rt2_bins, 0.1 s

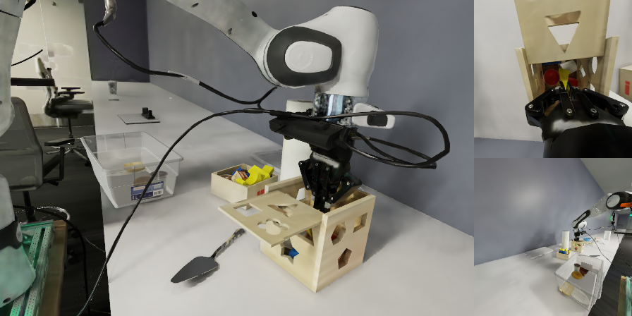R 580 -250 96, -4 -2 -100, -10 100 -1, 12. Camera 209 -628 359, 42 85 -31, 90 -43 5

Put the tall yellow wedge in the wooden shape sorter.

0 128 128 128 128 128 128 255
